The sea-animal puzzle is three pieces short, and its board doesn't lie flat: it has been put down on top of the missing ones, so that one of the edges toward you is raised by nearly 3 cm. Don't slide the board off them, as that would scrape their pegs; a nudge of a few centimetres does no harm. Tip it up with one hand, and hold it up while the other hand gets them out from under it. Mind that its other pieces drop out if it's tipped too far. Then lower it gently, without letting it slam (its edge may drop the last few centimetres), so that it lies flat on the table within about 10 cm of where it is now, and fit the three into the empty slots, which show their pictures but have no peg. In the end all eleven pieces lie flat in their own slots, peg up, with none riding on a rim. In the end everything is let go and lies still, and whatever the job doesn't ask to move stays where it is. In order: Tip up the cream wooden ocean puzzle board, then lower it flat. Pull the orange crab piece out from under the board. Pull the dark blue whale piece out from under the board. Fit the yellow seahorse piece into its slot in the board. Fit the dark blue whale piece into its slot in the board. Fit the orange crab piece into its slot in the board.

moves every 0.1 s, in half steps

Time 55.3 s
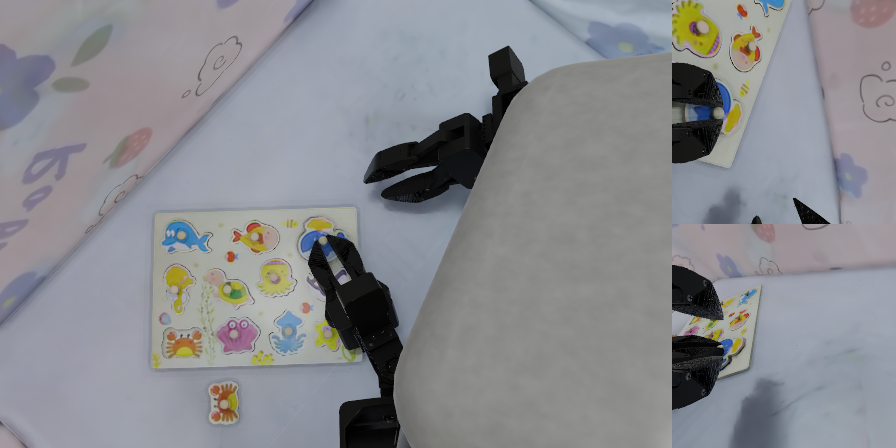C579 R513702302424564486564570469037e640625297 L495717286462554576589500545012e524648159

L499496504
L499496504
L497496503
L497496503
hold
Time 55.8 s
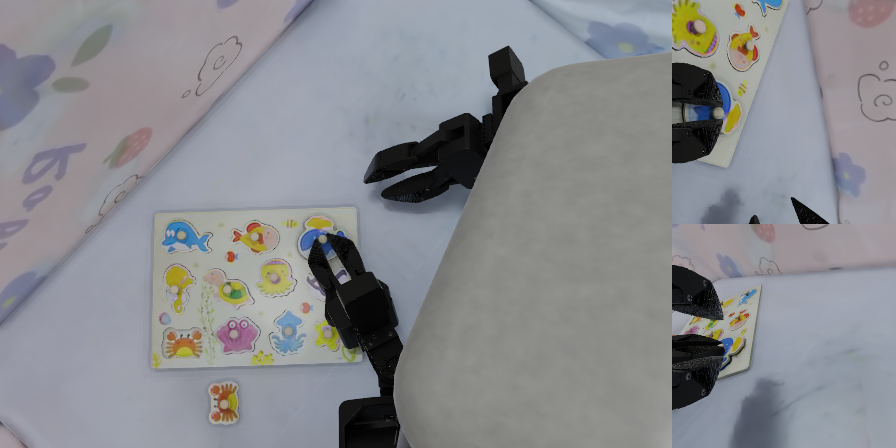C579 R513702302424564486564570469037e640625297 L495717287462553576589500545012e523648159

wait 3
L499502499500496500490
L497504497
L501506499
L501506499e480504500
L501504499e475506500
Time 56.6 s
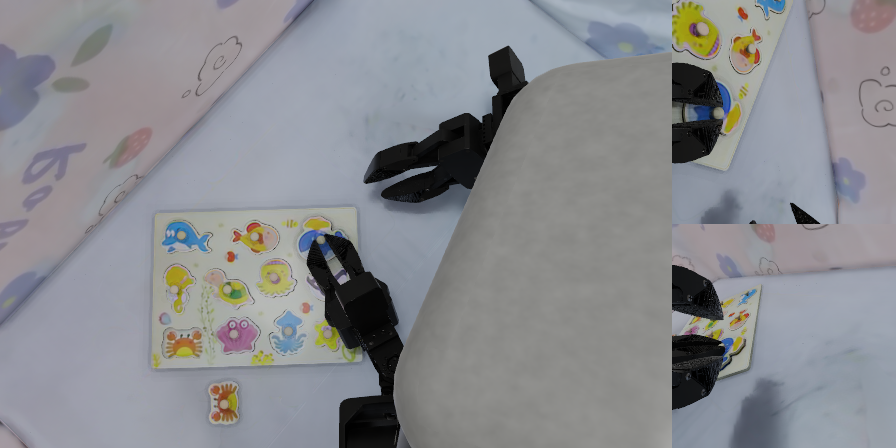C579 R513702302424564486564570469037e640625297 L494717287461553575588500547012e522648159

L501504501
L503504500
L501504499
L501504499
L501506499e482504501
L500506500e479506501
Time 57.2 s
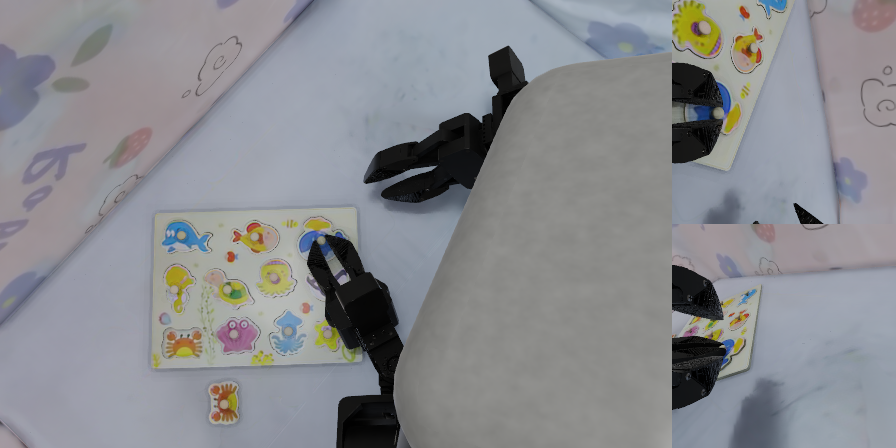C579 R513702302424564486564570469037e640625297 L494718287461553575588500547012e519649159

L500504503
L501504501
hold
hold
hold
L500500500500500500515
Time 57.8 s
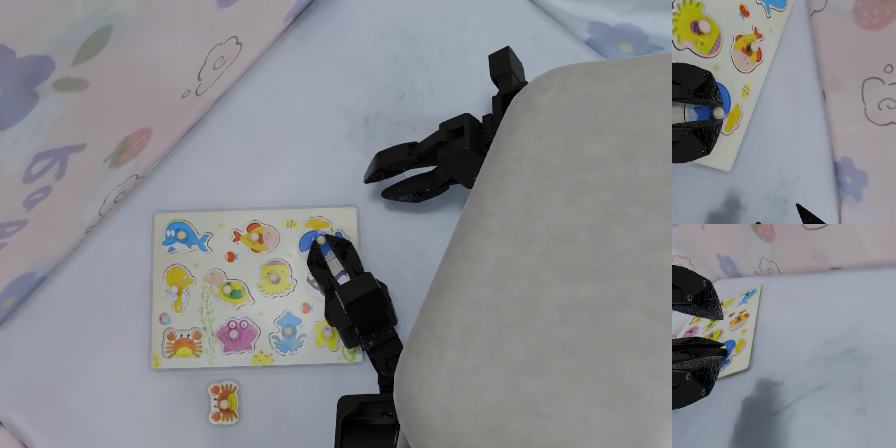C579 R513702302424564486564570469037e640625297 L494719287461553575589500546012e518649159

L500500500500500500515
L500500500500500500513
L500500500500500500506
hold
hold
